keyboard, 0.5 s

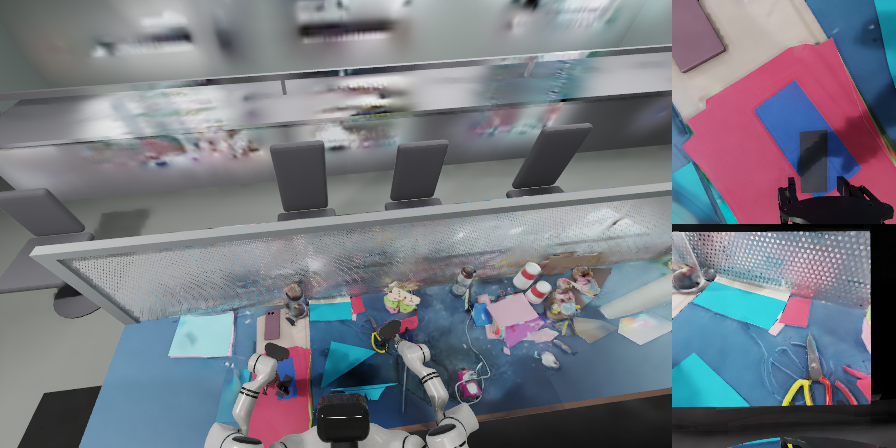R 178 1329 492, -24 84 48, 89 -1 45, 54. L -264 1327 294, 1 100 0, 91 -1 -41, 55. Camera 1375, -2 74 67, 100 3 0

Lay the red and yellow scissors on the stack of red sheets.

R> d2 f10 w8 j1 x1 L> x1
